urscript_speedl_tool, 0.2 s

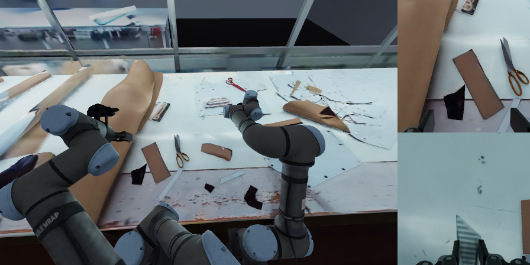R 327 896 800, 0 100 0, 98 0 18, 25. L -336 546 411, -1 89 46, 100 -2 7, 88. Camera 961, 1 77 64, 100 -1 0

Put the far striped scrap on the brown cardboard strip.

speedl(in_tool([0.000, 0.000, -0.001, 0.00, 0.00, 0.00]), a=5) # right
rq_move(254) # right
speedl(in_tool([0.000, 0.000, 0.000, 0.00, 0.00, 0.00]), a=5) # left
rq_move(0) # left
